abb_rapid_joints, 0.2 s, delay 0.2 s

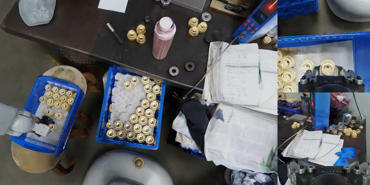R joints -129 29 104 112 63 -34 -33, 416 -466 526, 77 27 -59, 34 -94 2, 101. L joints 154 37 -33 -88 -35 0 -3, 191 483 50, -1 0 -100, -100 4 1, 40. Camera 270 39 1062, 22 7 -97, 30 -95 0
T_ROB_R: MoveAbsJ [-129.2,29.3,103.6,112.4,62.5,-33.8,-33.1], vmax, fine, tool0;
T_ROB_R: g_MoveTo 101.0;
T_ROB_L: MoveAbsJ [154.0,37.3,-33.3,-87.8,-35.5,0.0,-3.0], vmax, fine, tool0;
T_ROB_L: g_MoveTo 40.1;

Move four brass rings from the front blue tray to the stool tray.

T_ROB_L: MoveAbsJ [161.6,39.6,-37.6,-82.0,-37.4,-1.4,-3.9], vmax, fine, tool0;
T_ROB_L: g_MoveTo 31.8;
